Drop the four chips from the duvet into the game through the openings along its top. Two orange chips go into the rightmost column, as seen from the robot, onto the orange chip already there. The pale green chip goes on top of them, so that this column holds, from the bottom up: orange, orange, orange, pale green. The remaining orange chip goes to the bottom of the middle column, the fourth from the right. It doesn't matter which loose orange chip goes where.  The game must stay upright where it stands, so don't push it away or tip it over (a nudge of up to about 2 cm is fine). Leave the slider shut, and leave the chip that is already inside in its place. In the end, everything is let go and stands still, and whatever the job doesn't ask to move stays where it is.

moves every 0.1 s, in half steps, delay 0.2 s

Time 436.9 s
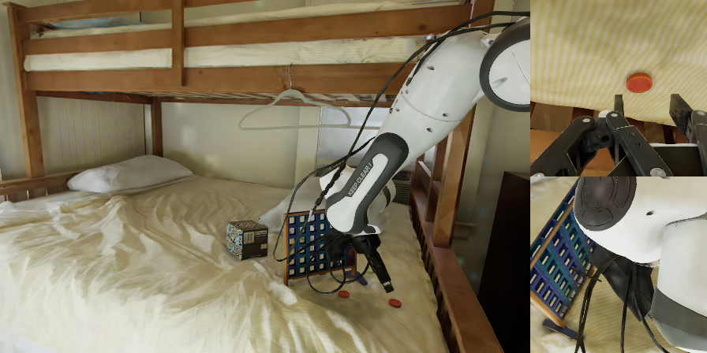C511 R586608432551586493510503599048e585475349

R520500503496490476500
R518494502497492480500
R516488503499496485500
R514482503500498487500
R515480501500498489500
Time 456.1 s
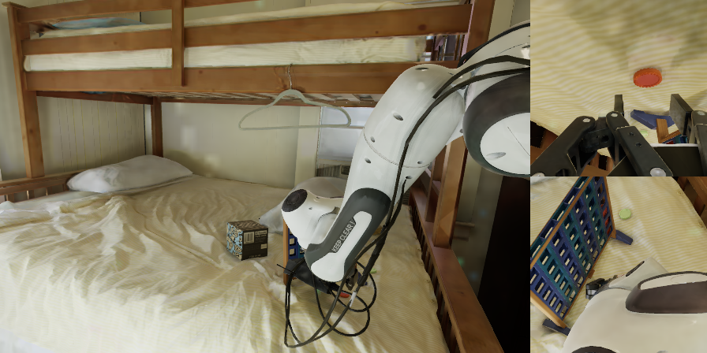C511 R559614442549579536433508574048e569489335

R503532520
R501532521
R501532521
R501534521
R500534523
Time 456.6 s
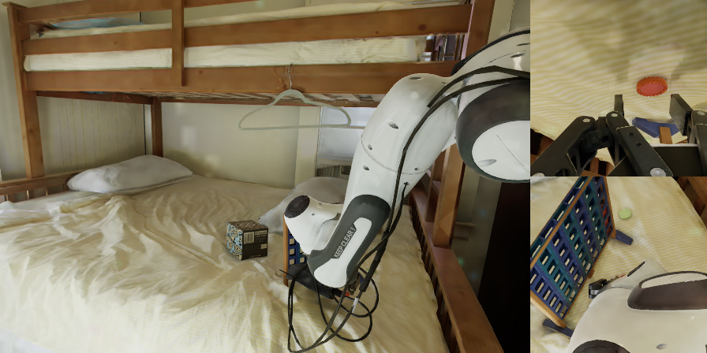C511 R561618443549579536433508573048e569491337

R499530522506500500500
R497524520506500500500
R494520519506500500500
R492516520506500500500
R492514520506502500500
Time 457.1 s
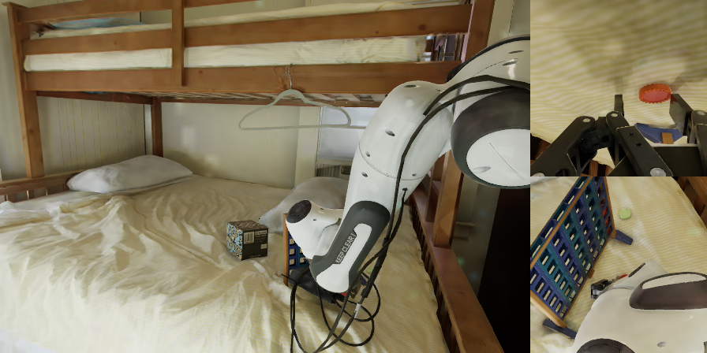C511 R562621443549579537432509573048e568492338

R493514517
R497510514
R498506511
R500500506
R501496504
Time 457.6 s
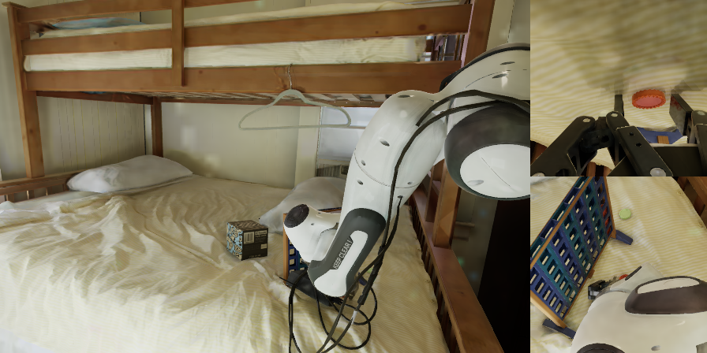C511 R561623445550578538432507573048e567495338

R500494500
R501494497
R501496497
R501496496
R501498496
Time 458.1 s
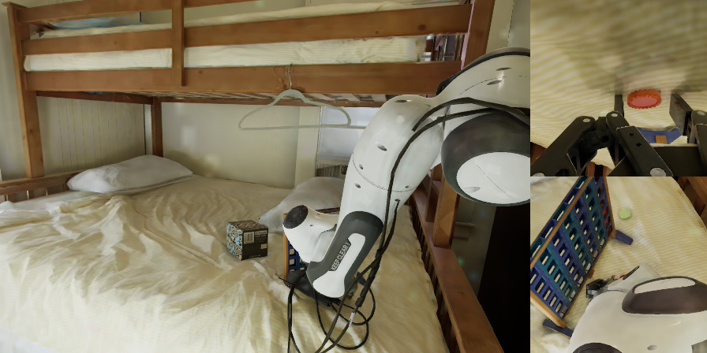C511 R561623446550578539433506574048e566496338

R501498496
R501498496
R501498496
R501498496
R501498496
R501498496
R501498496
R501498496
R501498496
R502498495
R502498495
R502498495
R503498497
R503498497
R503498497
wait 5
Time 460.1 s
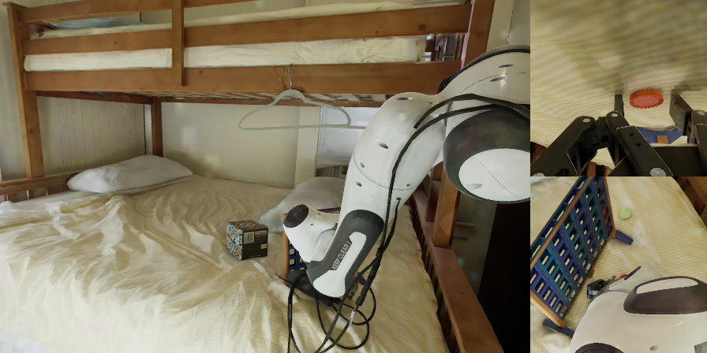C511 R561623446550578538433506574048e566496338

R501500502500498500460
R501500502500498500460
R501500502500498500460
R499500503500498500465
R499500503500498500471
R499500503500498500471
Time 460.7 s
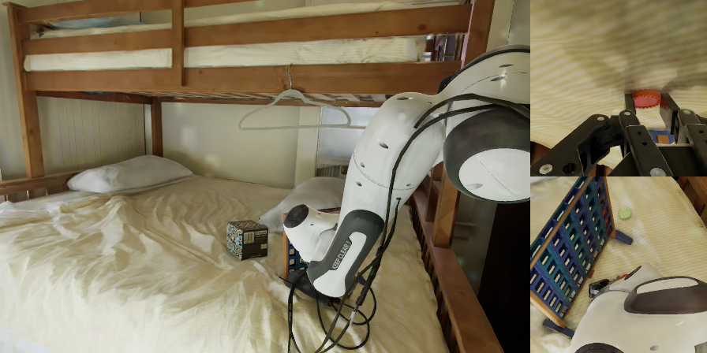C511 R561623446550578538433507574029e566496338

R496488499502504506471
R492476496506508511490
R487458492510518522490
R482446485516528532490
R479440484519534540490
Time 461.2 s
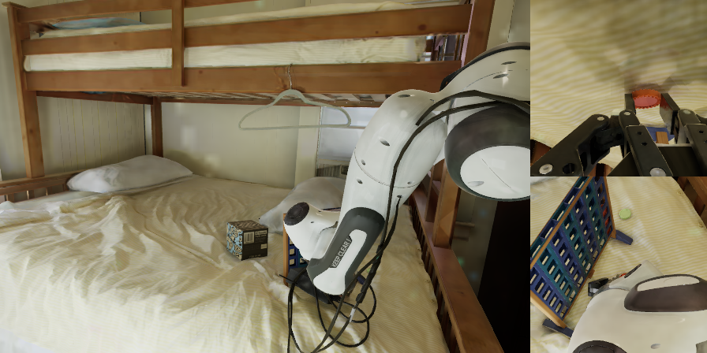C511 R561621446549578538434505575029e567494337

R481436482520538544490
R484436485521538546490
R485436488519538546490
R487436492519538546490
R487436494517538547490
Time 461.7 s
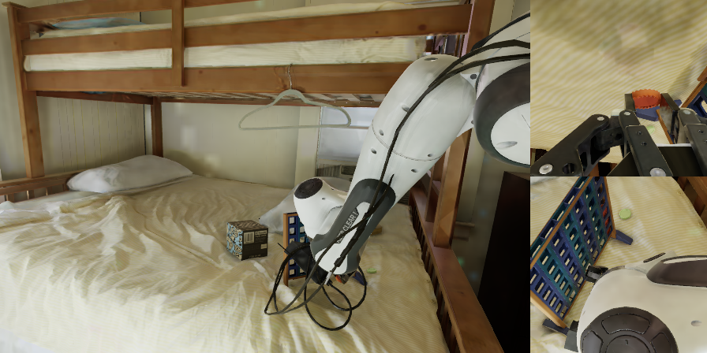C511 R558609445538584539450483585029e571485333

R486434497518538549490
R485434499518538549490
R484432502516538550490
R484430504516538550490
R483428506514538550490
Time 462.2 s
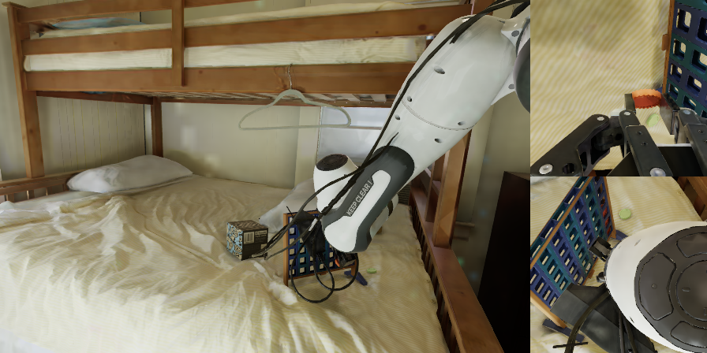C511 R556597445524588542477463590029e578475329

R483428506512538551490
R482426509512538551490
R480426509510538552490
R479424512510538552490
R478424514508538552490
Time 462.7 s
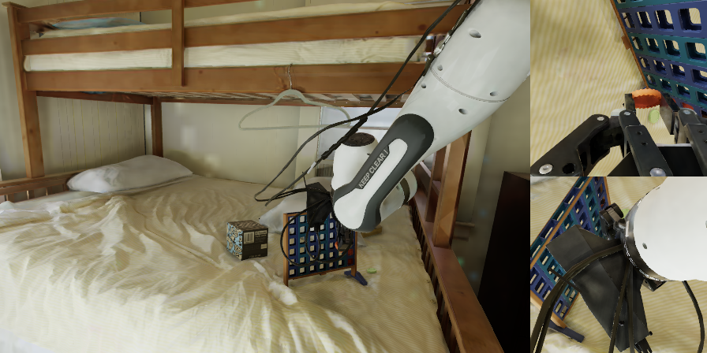C511 R555585447509589545509454588029e586467327

R476422517508540552490
R475422520506540553490
R475420524506540551490
R472420527506540551490
R470422534506542551490
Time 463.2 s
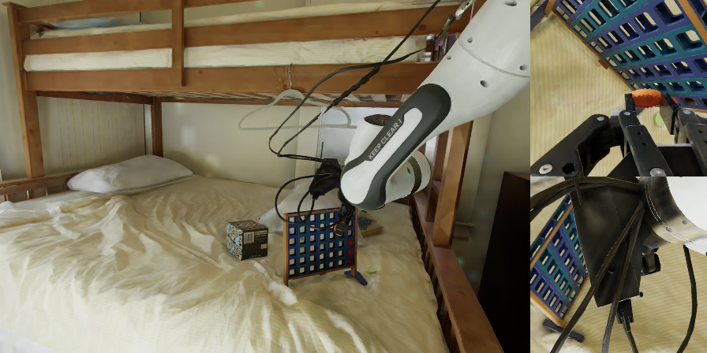C511 R554574449495587549542457580029e595461327

R467424539503542550490
R463430552503542550490
R460434559504542545490e486510509
R463444556505532537490e474514505
R464456558505530530490
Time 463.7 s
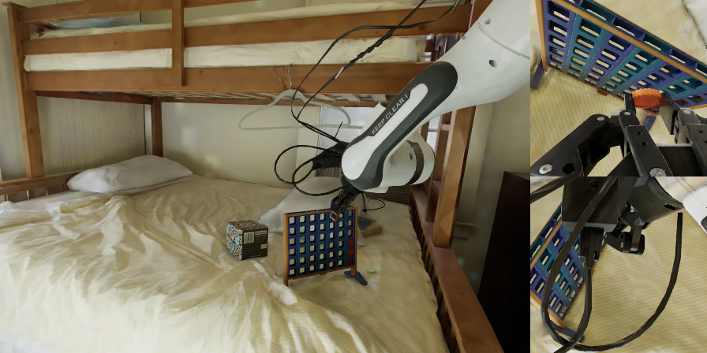C511 R552565454484584551570473566029e600458328

R464468558506526523490
R468476558505524519490
R470480558506522517490
R473480550507518512490e448532504
R475484547507520512490e447534500
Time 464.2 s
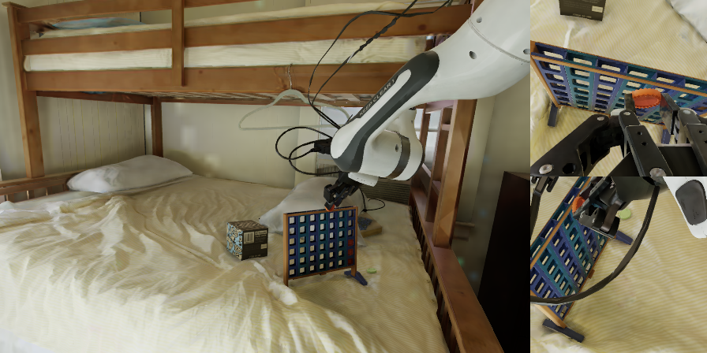C511 R549560459478582553583487554029e598459330

R473488544505520513490
R473492544505520513490
R474496546504522516490
R475494543504520516490e448538504
R478490540504516511490e453534500
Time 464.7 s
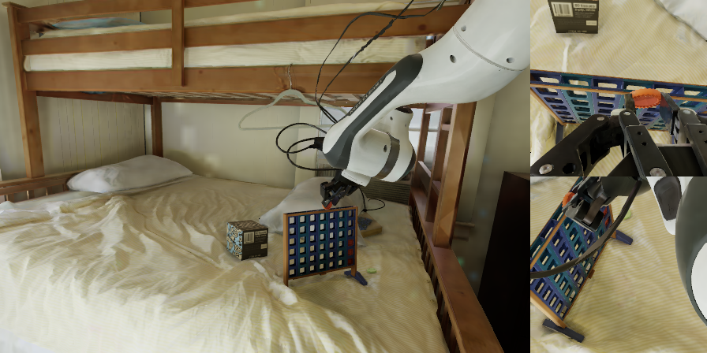C511 R547561462477580555589494545029e594461330

R478488533506510506490
R479488531507504502490
R482486528504502501490
R482484526
R485488523
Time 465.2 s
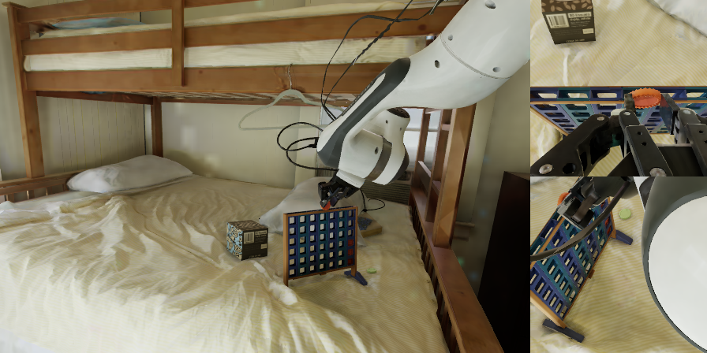C511 R546561464477579557592499539029e590464330

R492492518
R498498511
R499502504
hold
hold
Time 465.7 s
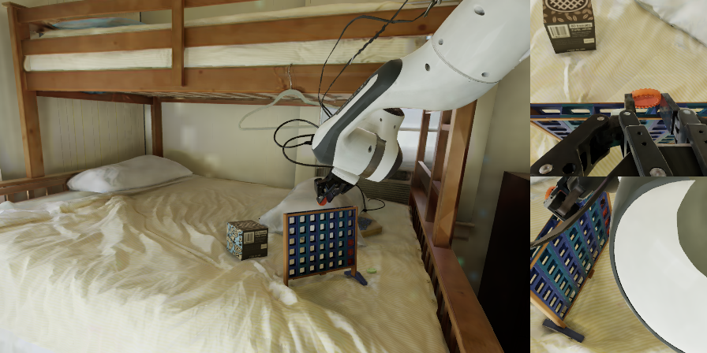C511 R544559468477578559592498539029e588466331

R499500496
R499500496
R499500496
R499500496
R499500496
R499500496
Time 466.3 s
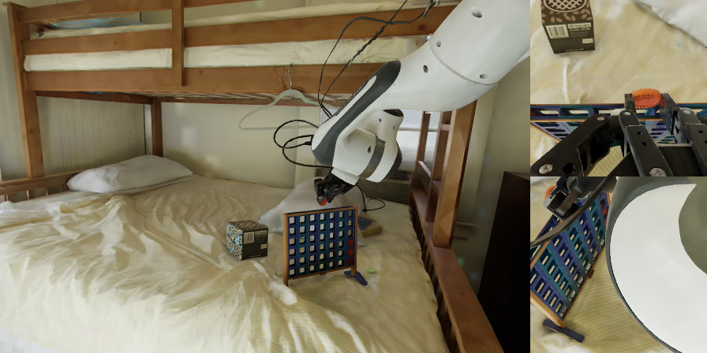C511 R544560468477578559592498538029e588466331

R499500496
R499500496
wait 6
R503506497
R504512499
R506518500
R509518501
R510516503e488510502
